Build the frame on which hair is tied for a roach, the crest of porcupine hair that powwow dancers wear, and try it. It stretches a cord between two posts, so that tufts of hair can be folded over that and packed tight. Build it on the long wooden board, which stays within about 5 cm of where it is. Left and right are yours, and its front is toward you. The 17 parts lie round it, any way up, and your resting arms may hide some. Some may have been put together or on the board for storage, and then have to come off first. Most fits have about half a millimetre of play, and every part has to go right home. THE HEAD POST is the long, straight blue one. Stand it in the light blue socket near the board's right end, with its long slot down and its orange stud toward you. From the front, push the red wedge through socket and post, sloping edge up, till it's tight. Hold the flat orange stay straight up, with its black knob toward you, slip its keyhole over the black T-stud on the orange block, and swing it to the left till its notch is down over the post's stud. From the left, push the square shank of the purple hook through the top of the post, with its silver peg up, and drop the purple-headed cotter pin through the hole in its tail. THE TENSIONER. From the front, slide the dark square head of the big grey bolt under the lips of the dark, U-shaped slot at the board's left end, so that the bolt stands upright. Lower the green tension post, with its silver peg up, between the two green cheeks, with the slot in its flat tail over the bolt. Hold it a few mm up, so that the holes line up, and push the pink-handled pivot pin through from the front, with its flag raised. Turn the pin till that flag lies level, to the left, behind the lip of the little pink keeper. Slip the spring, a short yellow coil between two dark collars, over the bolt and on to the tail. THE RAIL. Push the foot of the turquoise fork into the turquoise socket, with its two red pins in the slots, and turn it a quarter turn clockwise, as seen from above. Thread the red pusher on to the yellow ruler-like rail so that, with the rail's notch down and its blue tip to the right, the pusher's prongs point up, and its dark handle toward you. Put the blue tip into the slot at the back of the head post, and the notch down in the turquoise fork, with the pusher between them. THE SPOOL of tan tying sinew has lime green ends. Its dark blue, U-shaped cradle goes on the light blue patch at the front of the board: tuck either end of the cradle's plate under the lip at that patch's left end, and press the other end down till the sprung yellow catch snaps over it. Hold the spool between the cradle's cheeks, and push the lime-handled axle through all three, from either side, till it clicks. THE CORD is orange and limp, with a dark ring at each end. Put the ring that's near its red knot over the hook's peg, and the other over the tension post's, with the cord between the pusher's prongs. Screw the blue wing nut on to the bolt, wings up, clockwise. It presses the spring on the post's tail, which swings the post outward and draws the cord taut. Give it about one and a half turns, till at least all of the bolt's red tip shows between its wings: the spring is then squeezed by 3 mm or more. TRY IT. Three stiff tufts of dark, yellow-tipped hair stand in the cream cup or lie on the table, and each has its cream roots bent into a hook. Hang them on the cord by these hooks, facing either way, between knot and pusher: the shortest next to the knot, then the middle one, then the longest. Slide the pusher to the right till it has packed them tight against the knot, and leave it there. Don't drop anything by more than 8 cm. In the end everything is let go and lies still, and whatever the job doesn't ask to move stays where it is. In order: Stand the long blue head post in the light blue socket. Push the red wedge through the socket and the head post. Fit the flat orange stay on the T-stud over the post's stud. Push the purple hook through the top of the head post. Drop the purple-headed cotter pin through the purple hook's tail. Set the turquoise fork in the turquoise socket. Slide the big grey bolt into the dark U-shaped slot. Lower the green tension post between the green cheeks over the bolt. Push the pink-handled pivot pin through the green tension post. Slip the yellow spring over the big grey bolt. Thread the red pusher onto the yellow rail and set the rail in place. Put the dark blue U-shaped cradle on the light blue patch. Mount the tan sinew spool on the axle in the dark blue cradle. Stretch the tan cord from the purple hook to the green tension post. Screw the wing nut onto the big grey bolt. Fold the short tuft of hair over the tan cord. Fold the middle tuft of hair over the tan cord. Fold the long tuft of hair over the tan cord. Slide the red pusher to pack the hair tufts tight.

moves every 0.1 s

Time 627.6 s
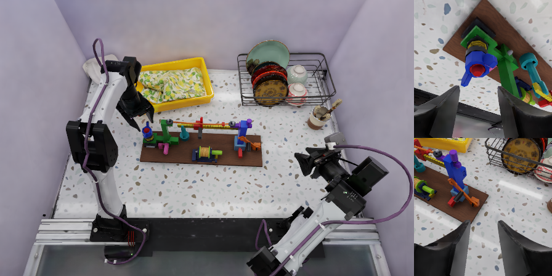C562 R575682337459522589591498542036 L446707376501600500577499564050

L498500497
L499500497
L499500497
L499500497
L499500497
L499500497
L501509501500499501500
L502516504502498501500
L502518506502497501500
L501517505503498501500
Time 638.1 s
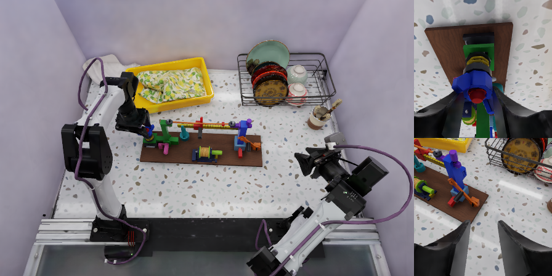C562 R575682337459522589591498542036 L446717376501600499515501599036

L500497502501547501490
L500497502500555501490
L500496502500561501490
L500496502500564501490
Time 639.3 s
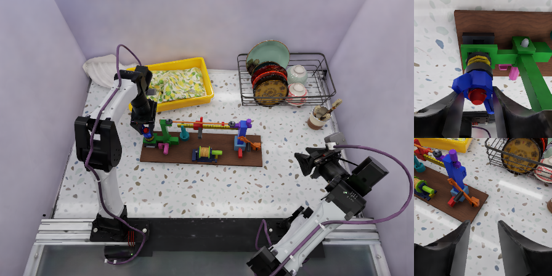C562 R575682337459522589591498542036 L445718375501600501600499494036

L496495499498528501490
L498495497498518501490
L498495497498512501514
L498495497498509502512
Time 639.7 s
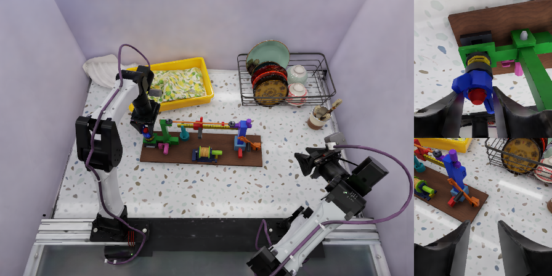C562 R575682337459522589591498542036 L445718374502600500598498480042

L498495497498508502510
L499495502500506501500
L499495502500505501500
L499496502500504501500
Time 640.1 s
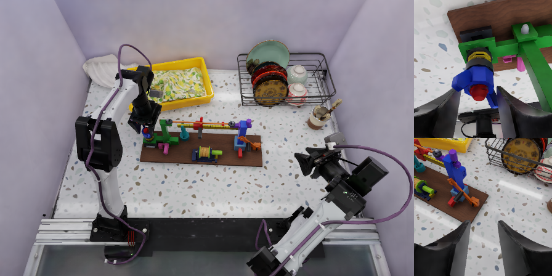C562 R575682337459522589591498542036 L444717374501600499597498476047

L500497501500503501500
hold
hold
L499502500
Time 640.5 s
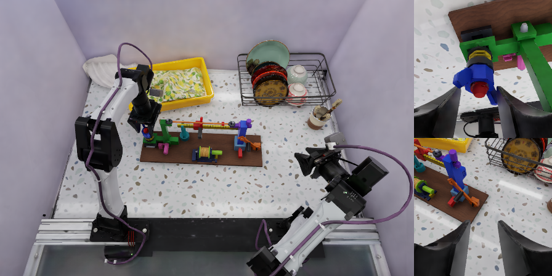C562 R575682337459522589591498542036 L444716374501600499597498475047

L499502500
L499502500
L499502500
L499502500
L499502500
L499502500
L499502500
L500502500
L500502500
L502486496498500501500
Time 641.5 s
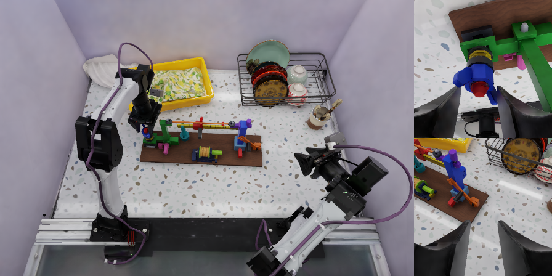C562 R575682337459522589591498542036 L444716374501600499597499474047

L504470492496500501500
L504470495498500500500
L504480497499500499500
L504495497
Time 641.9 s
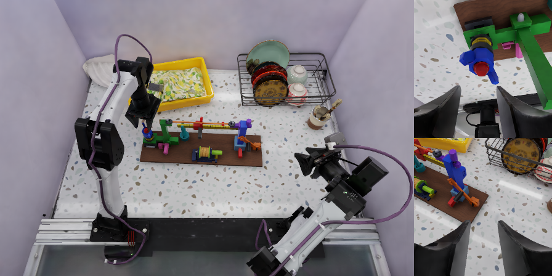C562 R575682337459522589591498542036 L444708374499600498596501474047

L505500499500499498500
L506499504
L506500505503482498500
L506500505503465498500
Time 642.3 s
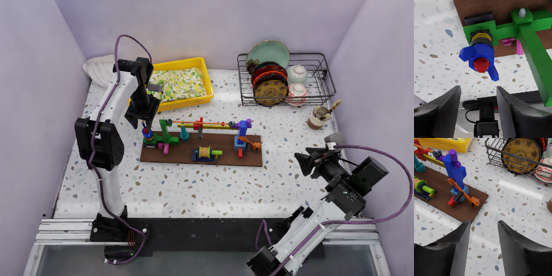C562 R575682337459522589591498542036 L444707373498600497597501478047

L506501505503449498500
L506501505503441497500
L504501506503436497500
L504501505503433497500
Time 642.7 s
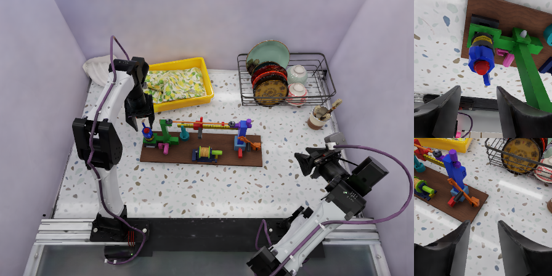C562 R575682337459522589591498542036 L445708374498600496597503526047

L506500504503432498500
L507497504504432498500
L506494505506432498500
L505493506507432498500
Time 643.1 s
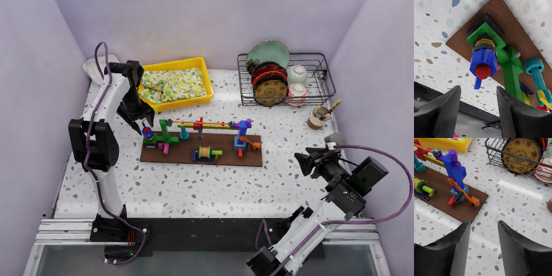C562 R575682337459522589591498542036 L446709373498600494566506575047

L504493506506444498500
L504494508506457498500
L501496508506472497500
L498498506505482497500
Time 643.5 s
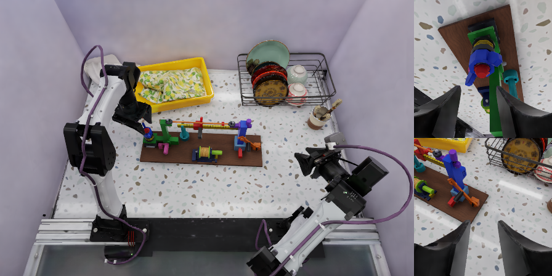C562 R575682337459522589591498542036 L446708374498600495536505593047

L497497505505488497500
L499495505505492497500
L501495504505494497500
L502495503505495497500
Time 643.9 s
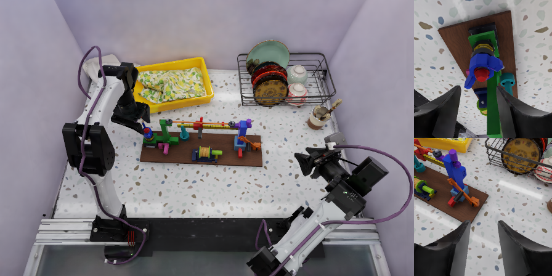C562 R575682337459522589591498542036 L445709375498600495530506595047

L502495503505495497500
L502495503505495497500
L502495502504496497500
L503496502503497497500
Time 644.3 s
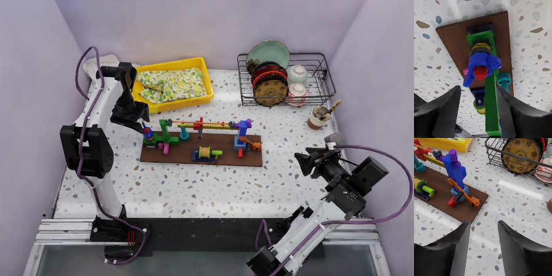C562 R575682337459522589591498542036 L445707375499600499527502596047

L503500501
L503502500
L501503500
hold
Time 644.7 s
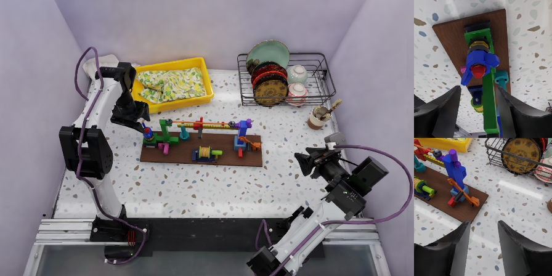C562 R575682337459522589591498542036 L445707375501600500526500597047

hold
hold
L493494501507500502500
L487487502515499503500
L483482500523498502500
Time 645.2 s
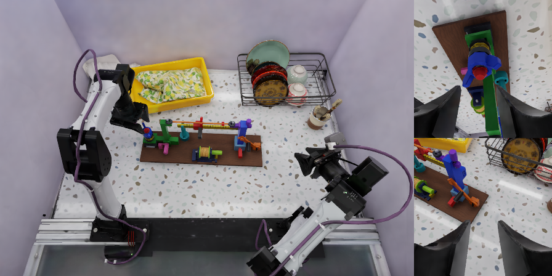C562 R575682337459522589591498542036 L444707374501600504524496597047

L482475500529498502500
L485479499531498500487
L488486498531499498487
L492498496530500496477
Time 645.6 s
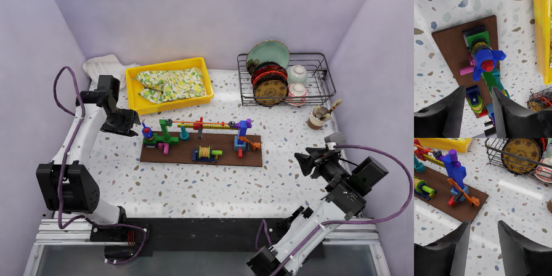C562 R575682337459522589591498542036 L439702368502596529519471594033

L495504494531501494485
L500512496532501494478
L502516498533501494487
L504522507533498496483
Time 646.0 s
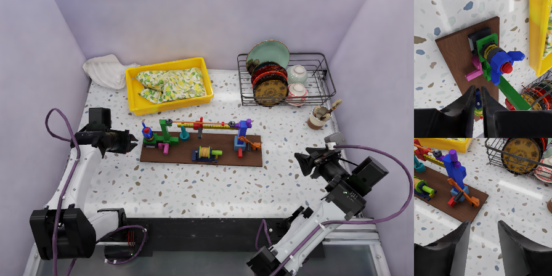C562 R575682337459522589591498542036 L438709360506587548514451586008

L505526514532495496492
L504513521525496497500
L505509525523494497500
L507505529523492497500
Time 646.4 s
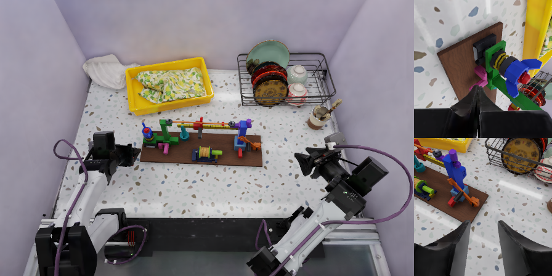C562 R575682337459522589591498542036 L439721358507575566507434575000

L511511524521492497500
L511513519518491497500
L507503523516493498500
L504500524513496499500
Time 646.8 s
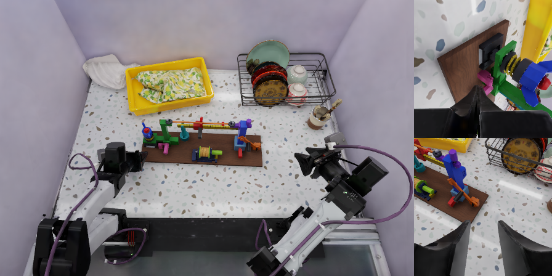C562 R575682337459522589591498542036 L444729359507569572502427569000

L500501526510497500500
L500504525509498501500
L499504522508498501500
L499504517506499502500
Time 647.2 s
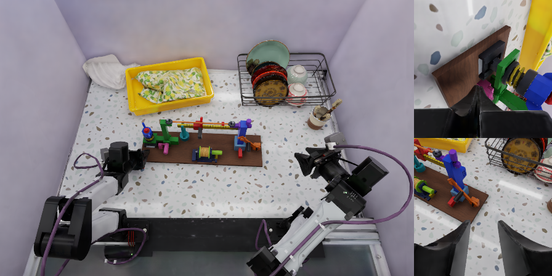C562 R575682337459522589591498542036 L444733363507567574501426567000

L499501514505499502500
L499501512504499502500
L499504509502499502500
L498505507
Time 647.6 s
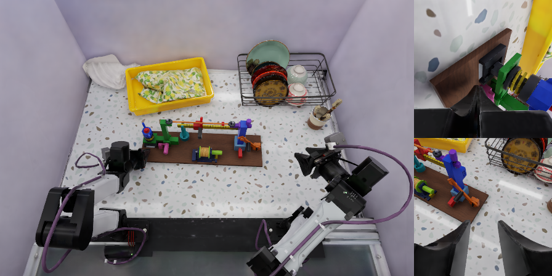C562 R575682337459522589591498542036 L444735365507567574501426567000

L498506507501499502500
L498506506
L498504506
L498501506502499502500
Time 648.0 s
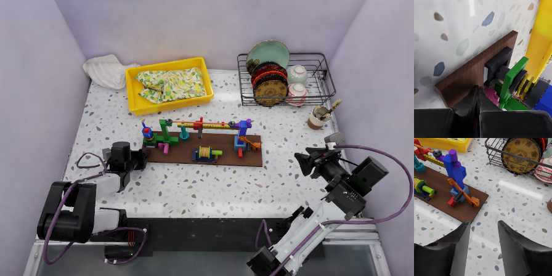C562 R575682337459522589591498542036 L444737365507568573501427568000

L498499506502499502500
L498498506502499502500
L498498506502499502500
L498499506502499502500
L499498506502499502500
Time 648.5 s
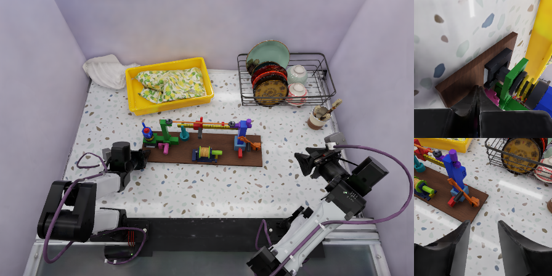C562 R575682337459522589591498542036 L444737365506568573501427568000

L499498505
L500496505
L500496504
L501497503
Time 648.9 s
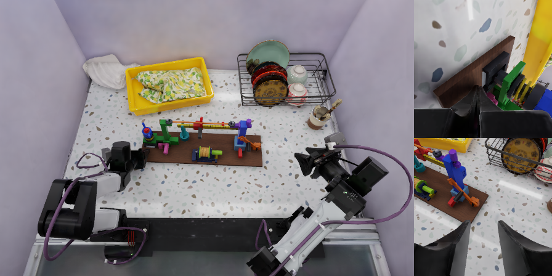C562 R575682337459522589591498542036 L443737366504567574501426567000

L501498502
L501498501
L501498501
L501498501
L501498502
L501498502
L501498501
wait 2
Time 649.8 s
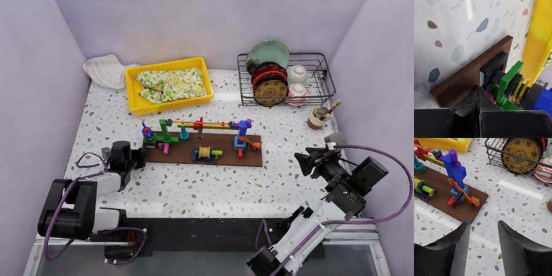C562 R575682337459522589591498542036 L443737366504567575501425567000

hold
L502500504501501500500
L503499508502502500500
L503501511
L503500512
L503500512502502500500
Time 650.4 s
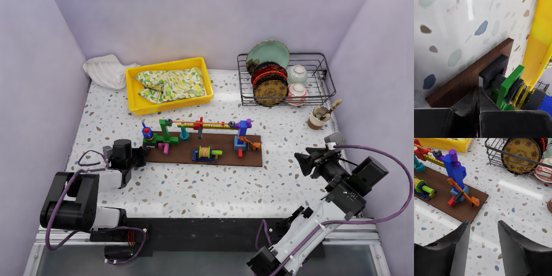C562 R575682337459522589591498542036 L443738368504567574501426567000

L502498512502502500500
L502498509502502500500
L502499508
L502500508
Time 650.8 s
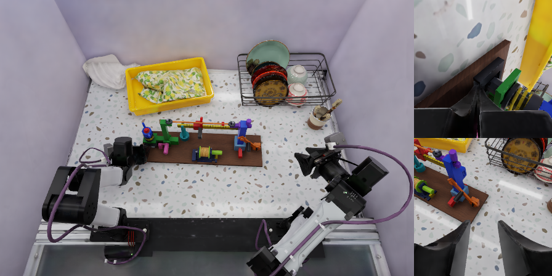C562 R575682337459522589591498542036 L444738371504567574501426567000

L501501510
L500500500500500500500
hold
L500498495
L500498495
L501493495503500500500
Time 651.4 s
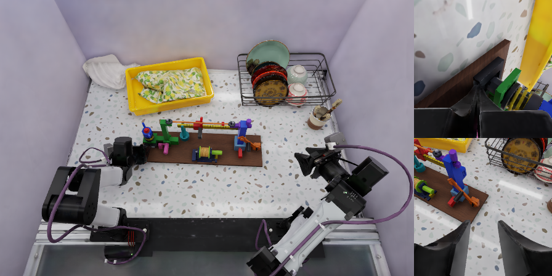C562 R575682337459522589591498542036 L444738371504567574501426567000

L501489495505501500500
L501486496511501499500
L500485497516500499500
L500493493516500499500
